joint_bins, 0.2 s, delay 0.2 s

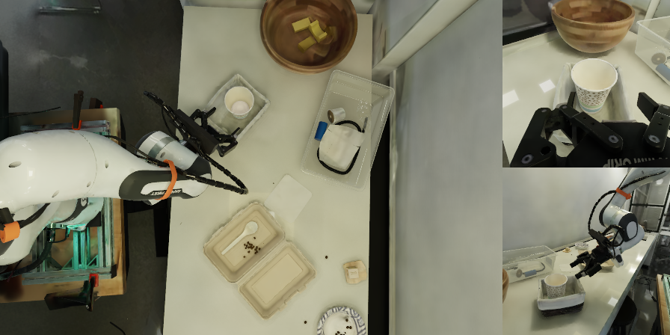R joints -5 8 20 -151 141 139 10, 473 215 142, 60 62 -51, 72 -69 1, 88. Camera 528 -14 1133, 1 8 -100, 100 -6 0

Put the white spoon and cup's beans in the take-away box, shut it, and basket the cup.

120 131 119 130 108 124 136 255
